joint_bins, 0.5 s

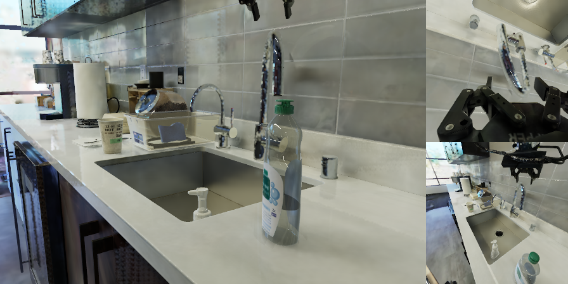R joints -11 -3 -15 -106 19 134 -34, 626 -254 564, 58 0 -82, 2 100 1, 75. Camera -181 -563 431, 85 49 -19, 50 -86 0

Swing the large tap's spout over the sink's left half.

127 128 129 128 129 128 127 217
